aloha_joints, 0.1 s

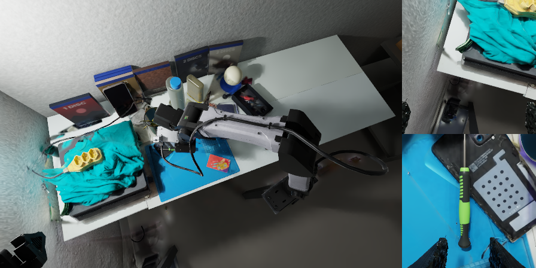R joints 34 116 92 -56 -3 -22, 349 -65 76, 12 14 -98, 83 -56 2, 36. L joints 13 78 100 -85 6 10, 276 359 308, 46 0 -89, 3 -100 1, 94. Camera 147 -1 768, 27 -19 -94, -56 -83 1
[0.231, 1.362, 1.740, -1.480, 0.108, 0.169, 1.00, 0.596, 2.023, 1.607, -0.976, -0.045, -0.389, 0.39]

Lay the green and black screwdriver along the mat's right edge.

[0.231, 1.362, 1.740, -1.480, 0.108, 0.169, 1.00, 0.598, 2.024, 1.610, -0.994, -0.058, -0.391, 0.39]
